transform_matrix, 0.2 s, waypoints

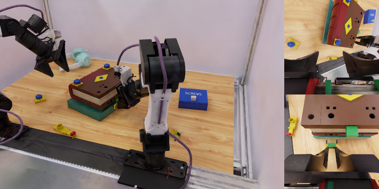R 225 -99 65, 25 83 -49, 96 -28 2, 23. L 212 160 184, 53 -37 -76, -6 -91 41, 89. Camera -556 -440 623, 81 26 -52, 30 -95 0
right matrix: 0.122 0.961 0.247 0.225 0.477 -0.275 0.835 -0.099 0.871 0.016 -0.492 0.065; gripper: 0.023
left matrix: 0.848 -0.057 0.526 0.212 0.171 -0.912 -0.374 0.160 0.501 0.407 -0.764 0.184; gripper: 0.089

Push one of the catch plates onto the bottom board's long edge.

right matrix: 0.120 0.960 0.252 0.226 0.473 -0.279 0.836 -0.098 0.873 0.020 -0.488 0.067; gripper: 0.000
left matrix: 0.848 -0.057 0.527 0.212 0.171 -0.911 -0.374 0.160 0.501 0.407 -0.763 0.184; gripper: 0.090
